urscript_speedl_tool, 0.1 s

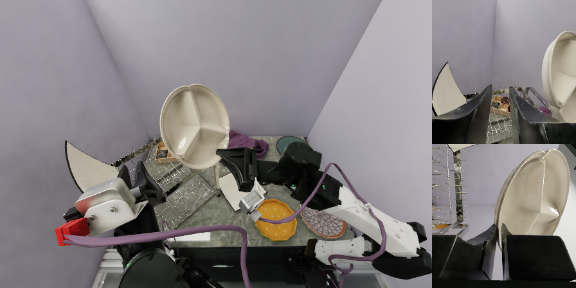R 6 349 271, -99 -7 9, 6 -99 -10, 9. L -172 261 177, -39 -39 84, 92 -11 37, 28. Camera 880, -2 74 67, 100 3 0

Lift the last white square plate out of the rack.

speedl(in_tool([-0.130, -0.030, -0.121, 0.06, -0.75, 0.67]), a=5) # right
rq_move(255) # right
speedl(in_tool([-0.170, -0.223, -0.041, 1.05, -0.47, 0.13]), a=5) # left
rq_move(175) # left
